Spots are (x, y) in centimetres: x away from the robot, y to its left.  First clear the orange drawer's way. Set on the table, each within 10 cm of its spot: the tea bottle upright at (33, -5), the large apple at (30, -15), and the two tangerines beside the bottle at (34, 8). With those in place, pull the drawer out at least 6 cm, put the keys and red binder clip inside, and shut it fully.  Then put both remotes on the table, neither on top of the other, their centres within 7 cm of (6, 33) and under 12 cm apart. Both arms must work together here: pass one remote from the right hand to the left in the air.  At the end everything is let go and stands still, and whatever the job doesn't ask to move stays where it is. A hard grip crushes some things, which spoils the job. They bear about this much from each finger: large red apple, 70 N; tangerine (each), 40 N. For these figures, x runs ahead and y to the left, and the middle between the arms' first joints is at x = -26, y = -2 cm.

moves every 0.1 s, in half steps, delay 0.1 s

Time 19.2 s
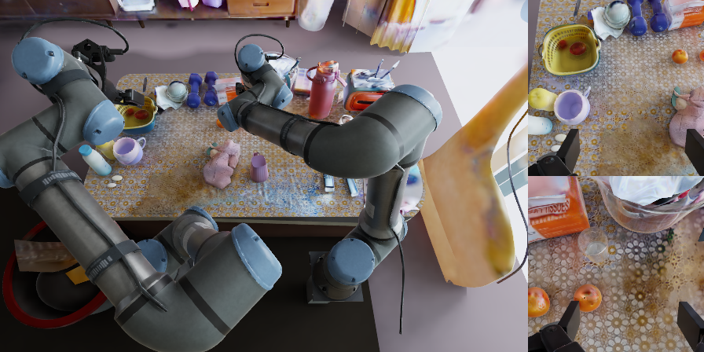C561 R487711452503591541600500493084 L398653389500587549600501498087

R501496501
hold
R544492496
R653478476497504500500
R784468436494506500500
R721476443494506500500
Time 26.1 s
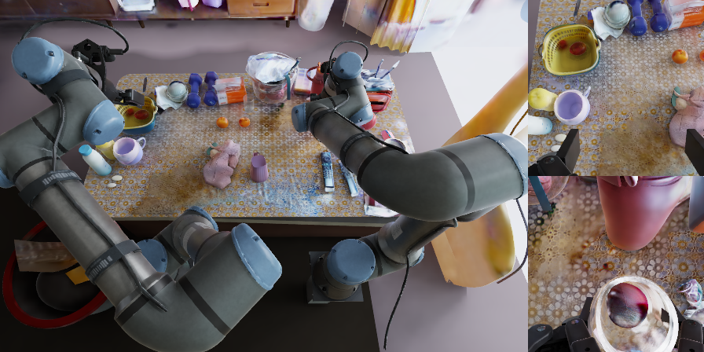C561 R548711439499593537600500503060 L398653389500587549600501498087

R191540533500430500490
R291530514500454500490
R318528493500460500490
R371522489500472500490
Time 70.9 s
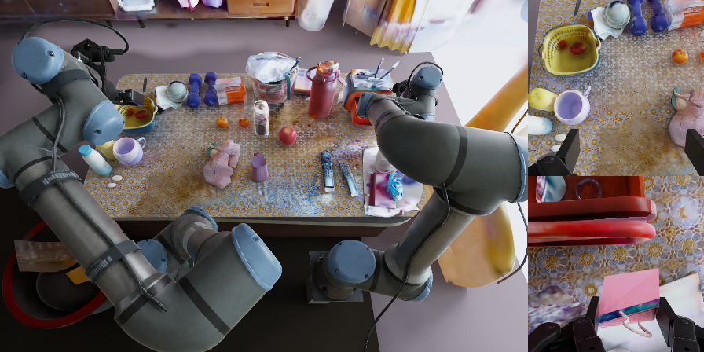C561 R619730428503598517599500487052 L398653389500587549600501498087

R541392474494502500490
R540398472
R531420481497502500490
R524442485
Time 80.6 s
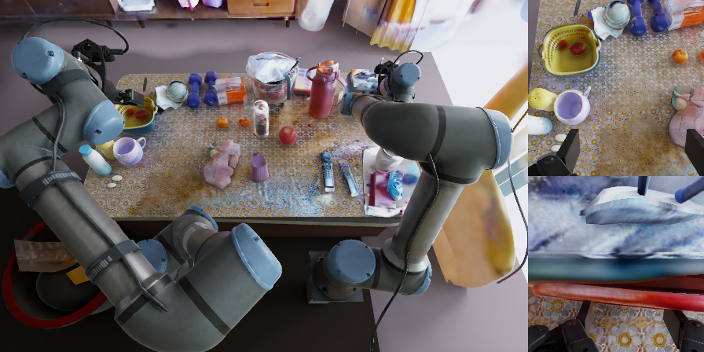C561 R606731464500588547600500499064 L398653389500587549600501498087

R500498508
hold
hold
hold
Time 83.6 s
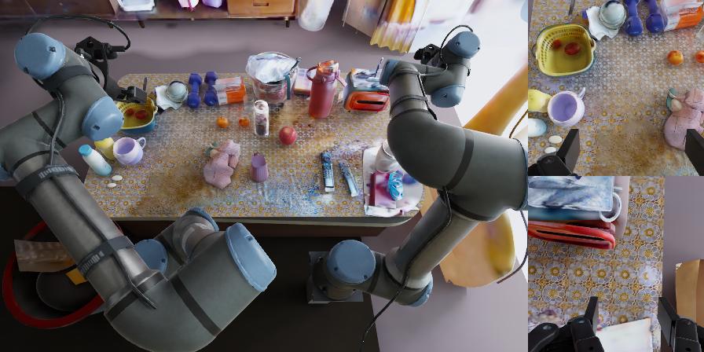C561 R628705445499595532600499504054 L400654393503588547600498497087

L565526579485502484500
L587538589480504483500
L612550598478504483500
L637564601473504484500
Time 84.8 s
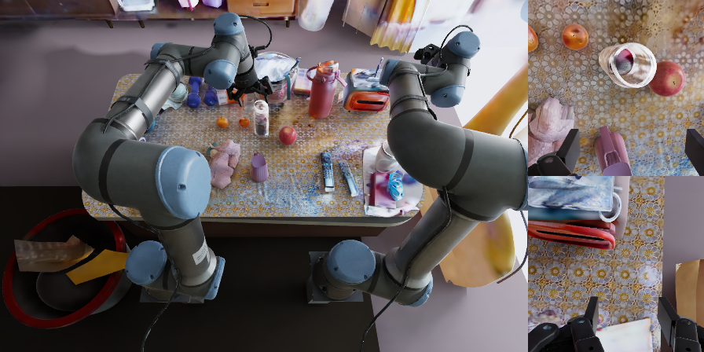C561 R628705445499595532600499504054 L491700428519598501598481500087

L736658412483502517500
L712650397486502517500
L682640389488502517500
L651624392491502514500
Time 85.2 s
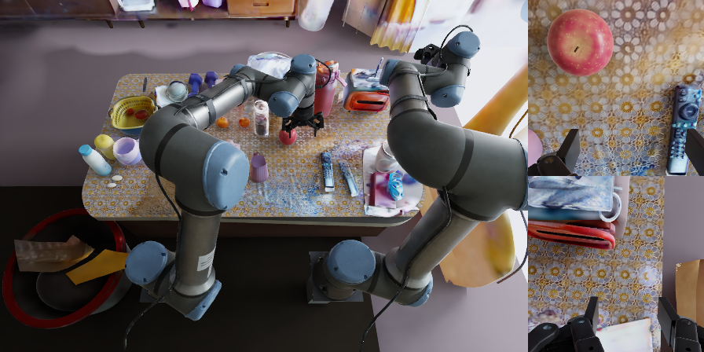C561 R628705445499595532600499504054 L534728411508599490600492500087

L617602402494502511500
L584576423496502510500
L550546451498502507500
L521522479
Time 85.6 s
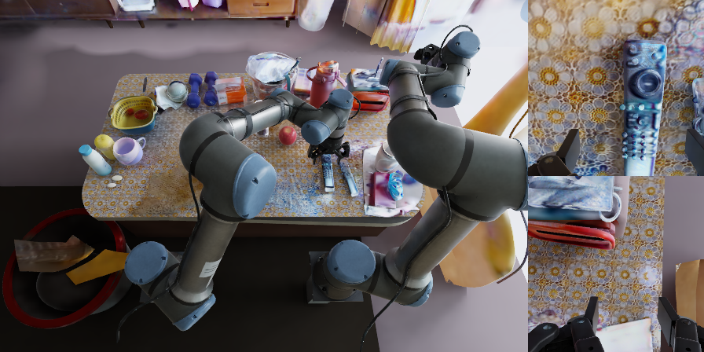C561 R628705445499595532600499504054 L554746395501599486600499499087

L504506496
hold
hold
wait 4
L500500500500500500472
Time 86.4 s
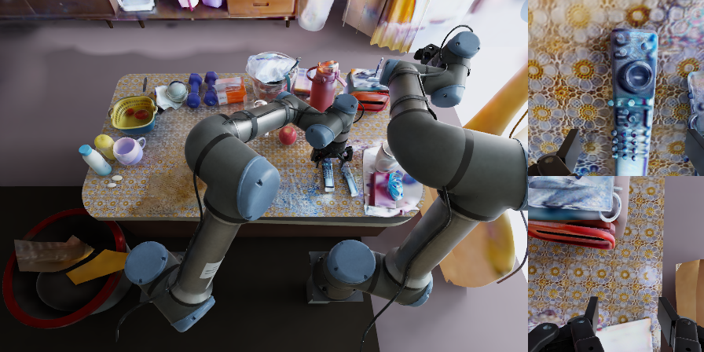C561 R628705445499595532600499504054 L556747393500599486600500499087

L500500500500500500472
L500500500500500500473
L500500500500500500489
hold
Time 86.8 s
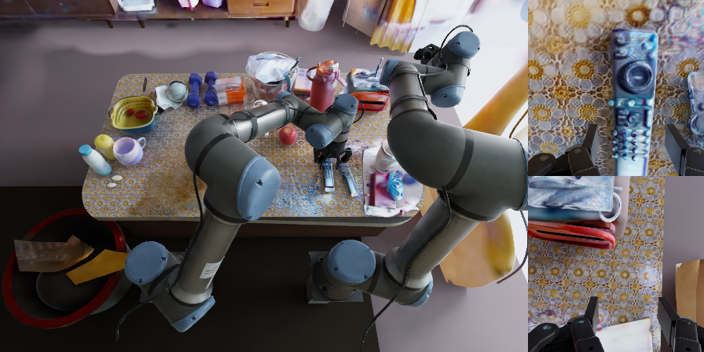C561 R628705445499595532600499504054 L556747393500599486600500499059

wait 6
L501512499
L500524497
L500534497500502500500
L500526497
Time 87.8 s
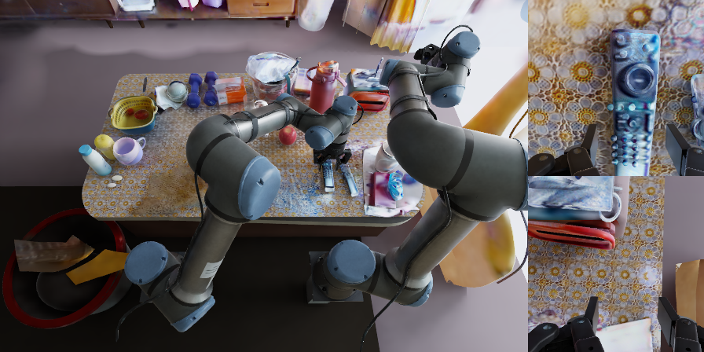C561 R628705445499595532600499504054 L556750393500599486600500499060

L501518496
L501512496
L500510497
L501508499
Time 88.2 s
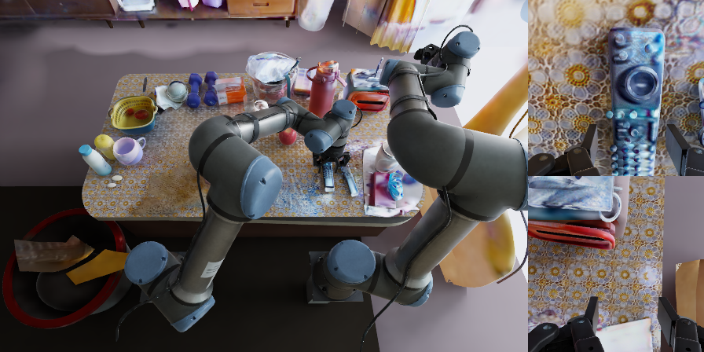C561 R628705445499595532600499504054 L556753393500599486600500498060

L501504499500500500460
L501502499500500500460
L501498499500500500460
L501498499500500500460
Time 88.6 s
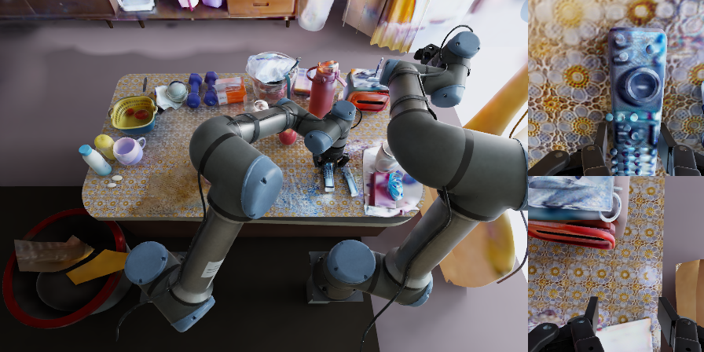C561 R628705445499595532600499504054 L556754393500599486600500498041

L499500499500500500463
L500500500500500500463
L500500500500500500463
hold
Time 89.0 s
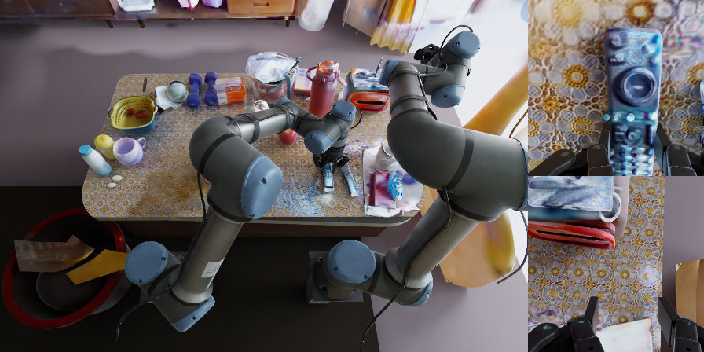C561 R628705445499595532600499504054 L556754393500599486600500498037

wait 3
L500480500
L500460500
L480428500500492500490
L460412500500484500490
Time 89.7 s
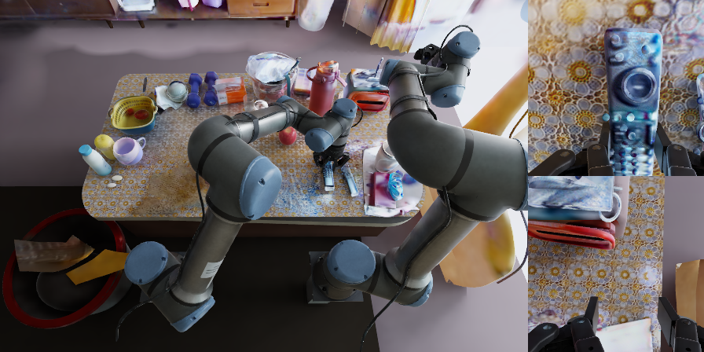C561 R628705445499595532600499504054 L555750392499599486600500498037

L428412498500472500490
L411424495501466499490
L400430495501462499490
L401428496501460499490
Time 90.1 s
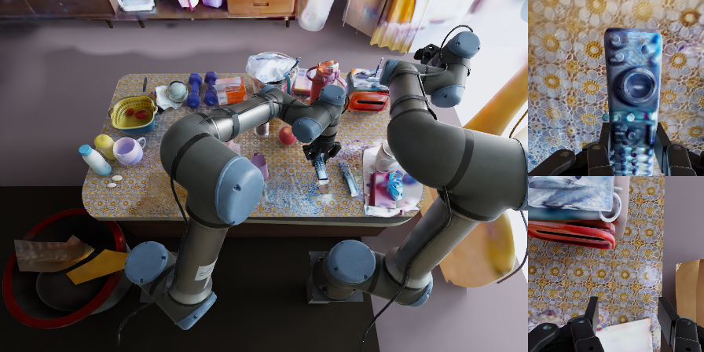C561 R628705445499595532600499504054 L542736392502599486599501515037

L400428497500460500490
L398428496500460500490
L400428495500462500490
L400430495501462499490
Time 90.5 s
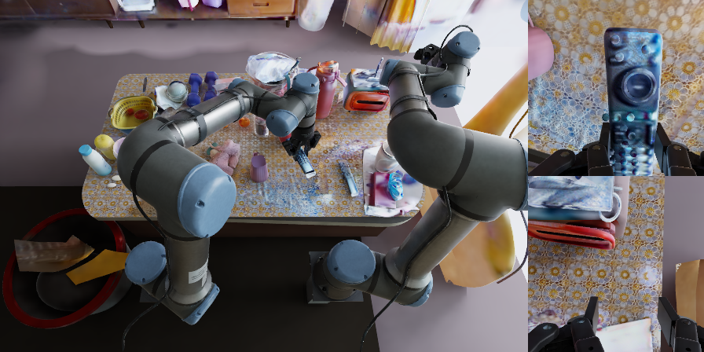C561 R628705445499595532600499504054 L524723391505599487592501540037

L400430495501460499490
L398430496500460500490
L400430495500460500490
L400430495500462500490
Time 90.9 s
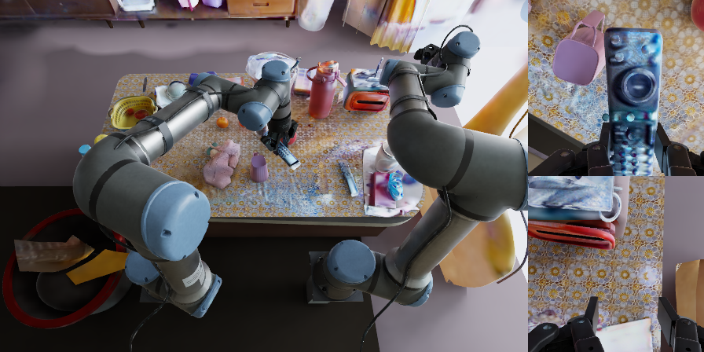C561 R628705445499595532600499504054 L505710390508599489579501561037

L400430495501460499490
L400430495500460500490
L404434496500462500490
L408438495500466500490
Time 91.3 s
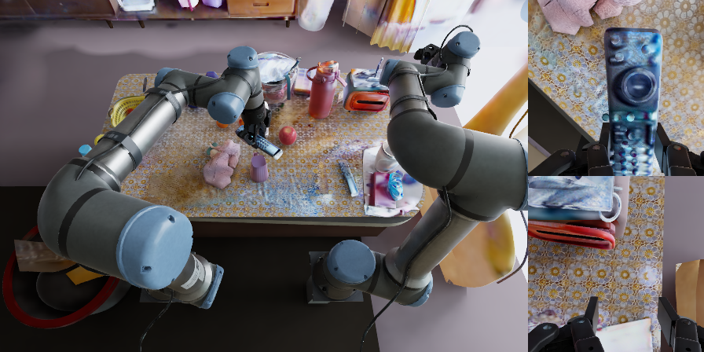C561 R628705445499595532600499504054 L487698389511599491561501579037

L429452496501474499490
L449464497501480499490
L476482498500490500490
L490492498
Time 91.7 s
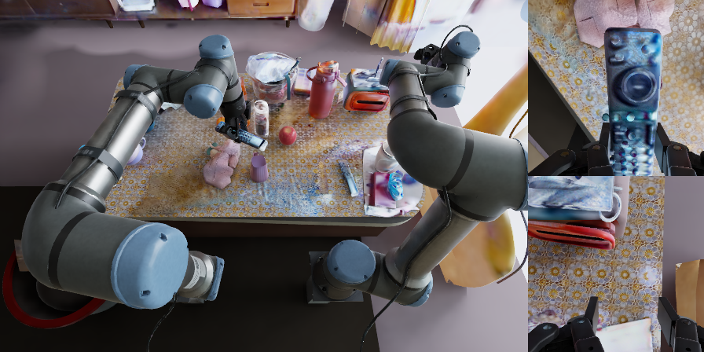C561 R628705445499595532600499504054 L475690389512599493548500588037

hold
hold
hold
L490508507501498499490
L459530524501492499490
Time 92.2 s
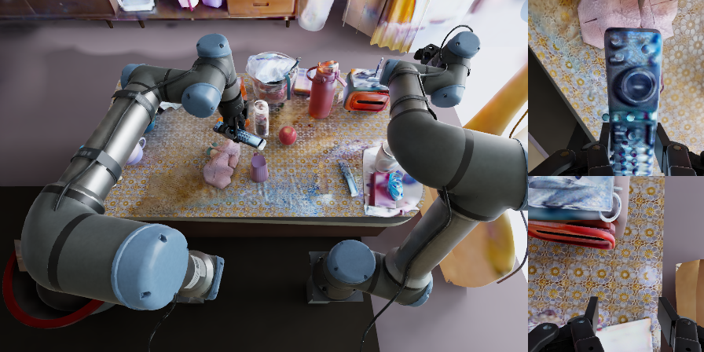C561 R628705445499595532600499504054 L474689389512599493547500588037

L413564543500486500490
L368594554500478500490
L333620549500472500490
L307634532500468500490
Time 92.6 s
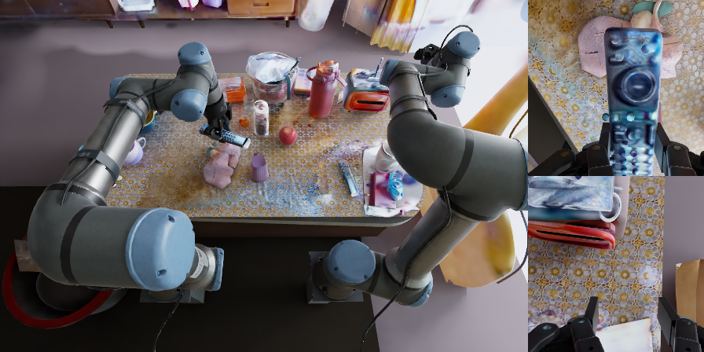C561 R628705445499595532600499504054 L457701396513599495538500593037

L296640509500466500490
L298638482500466500490
L314630458500468500490
L341614443499470499490
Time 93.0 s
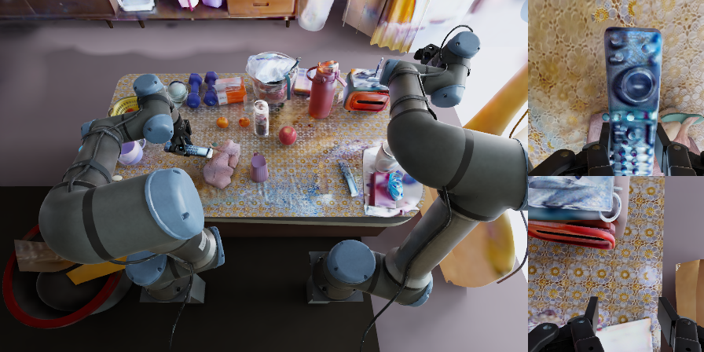C561 R628705445499595532600499504054 L420726397514599498517499599037

L374594436499474499490
L409570444500480500490
L448544461500488500490
L478520483
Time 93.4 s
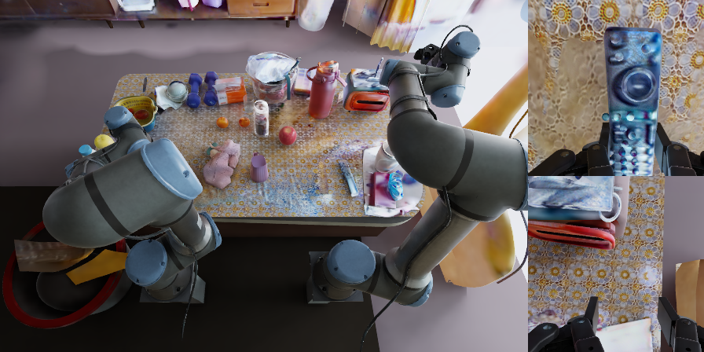C561 R628705445499595532600499504054 L398743387514599500502500600037

L496506496
hold
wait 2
L501512499
L501524499
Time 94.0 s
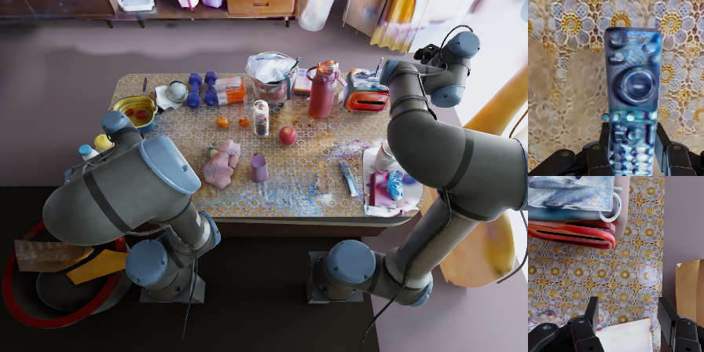C561 R628705445499595532600499504054 L396744386514599500500500600037

L500534497
L501534499
L501534499
L501524499
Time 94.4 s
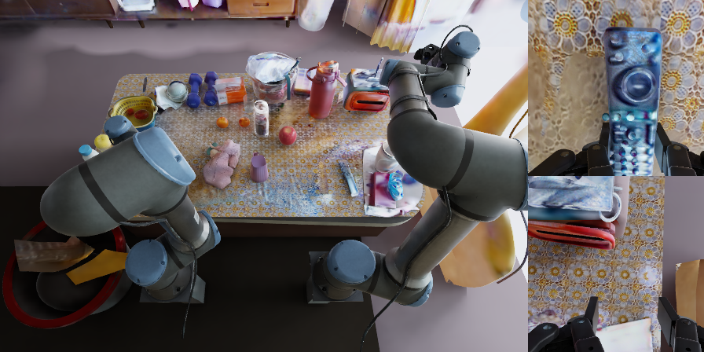C561 R628705445499595532600499504054 L396750386514599500500500600037

L500516497
L500512497
L500512500
L500508500
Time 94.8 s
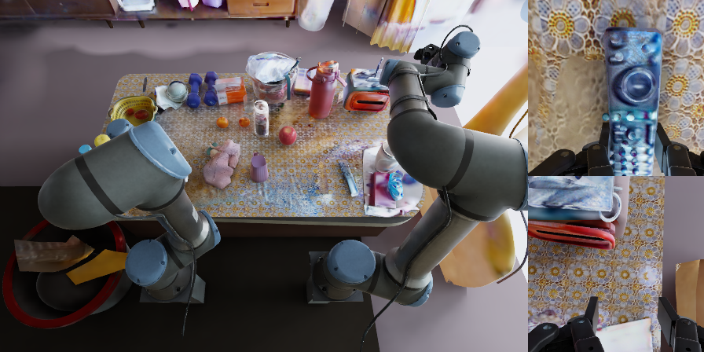C561 R628705445499595532600499504054 L396753385514599500500500600037

L500502500499500501520
L501500499499500501520
L501500499499500501520
L500500500500500500515
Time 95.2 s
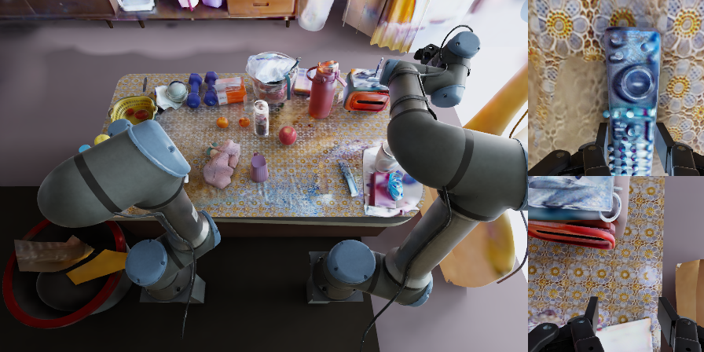C561 R628705445499595532600499504054 L396754386514599500500500600049

hold
hold
L501478499
L503458500
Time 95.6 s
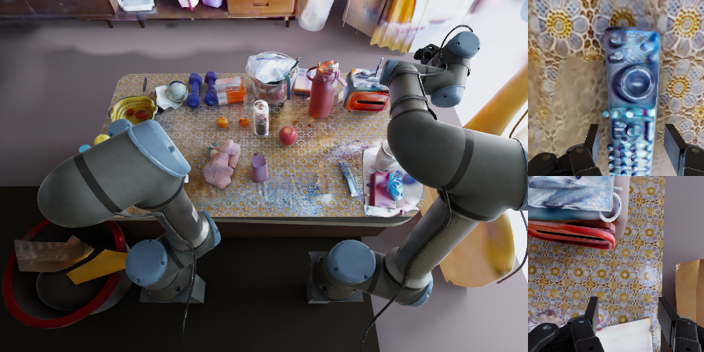C561 R628705445499595532600499504054 L397753385514599500500500600057

L528430506500500500512
L556422509501500499512
L585418512501500499512
L596424513
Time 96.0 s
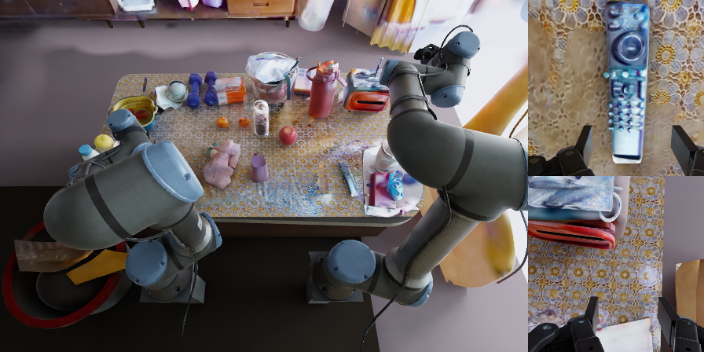C561 R628705445499595532600499504054 L403742386514599500500500600069

L600426514
L602426513500500497500
L600426514
L603426514
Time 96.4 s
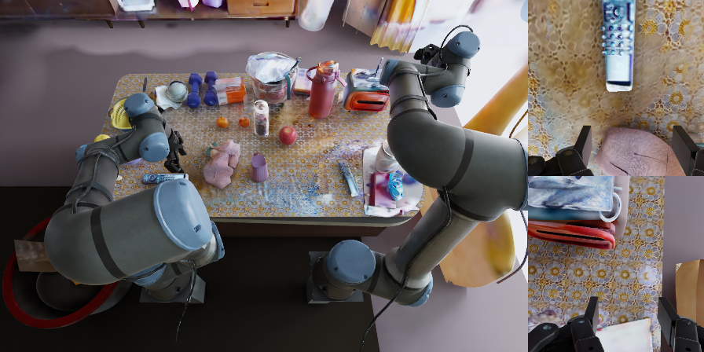C561 R628705445499595532600499504054 L421728388515599500500500600069

L603426514501500499500
L602426513
L602426513501500496500
L602426513
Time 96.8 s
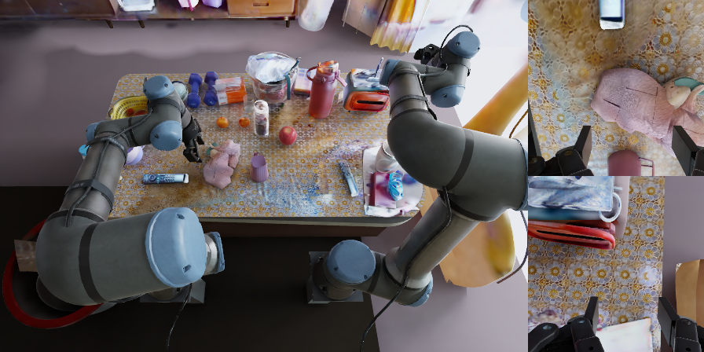C561 R628705445499595532600499504054 L440715391517599500500500600069

L602426513
L602428513500500497500
L602428513
L603428514
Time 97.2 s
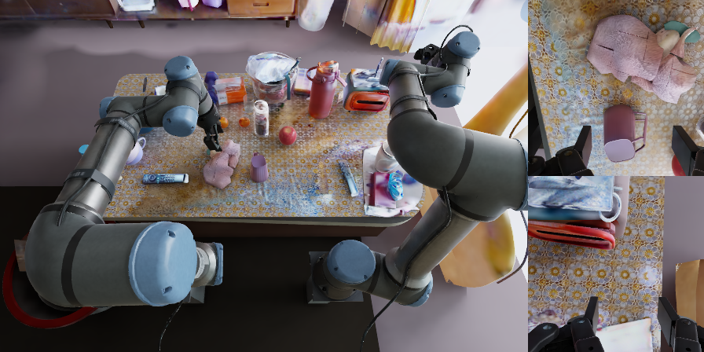C561 R628705445499595532600499504054 L459701393519598500500500600069

L599430513
L595432511500500497500
L572448508
L554462506
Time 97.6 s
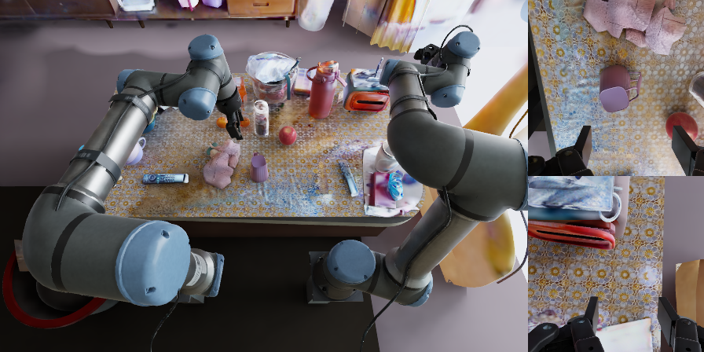C561 R628705445499595532600499504054 L476688395520598500500500600069

L525484503
L510492502
hold
hold
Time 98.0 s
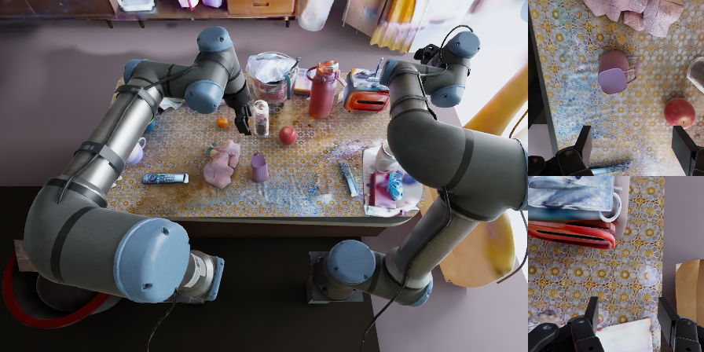C561 R628705445499595532600499504054 L481685396520598500500500600069

R480514494497500500500
R427552476486496503500
R356598444473494504500
R306634404460490505500
R291650366456490501500
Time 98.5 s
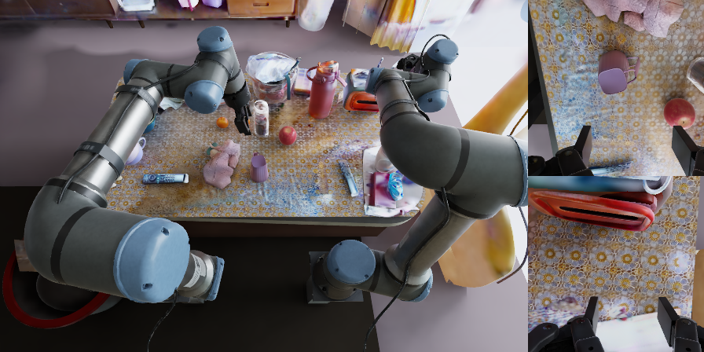C561 R612717438497598521600502506054 L481685396520598500500500600069

R305646338453488495500
R341626328458488491500
R387596347465488490500
R436560397479492493500
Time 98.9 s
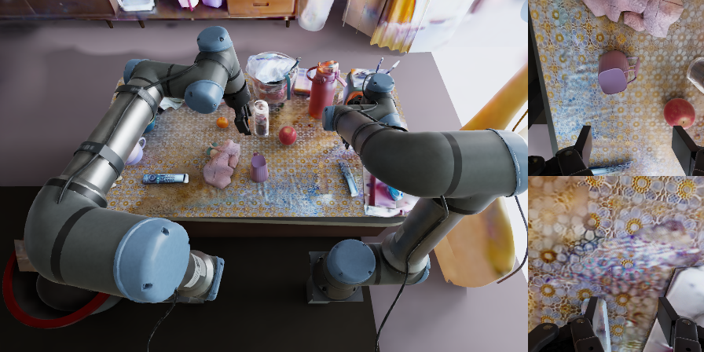C561 R579742409499600493599502513054 L481685396520598500500500600069

R474526453490496496500
R494506489
hold
hold
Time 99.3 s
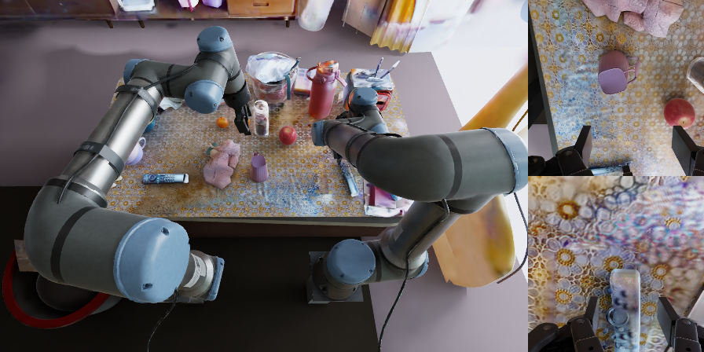C561 R573747400502599486599500515054 L481685396520598500500500600069

hold
R500512500
R499524499501502499500
R500534497
R499526496
R500518497
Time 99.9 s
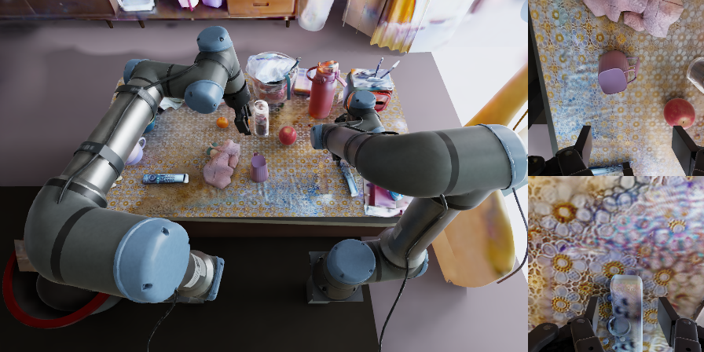C561 R573751400503599487599499515054 L481685396520598500500500600069

R500514497
R500512497
R500510497
R500506497499500501460
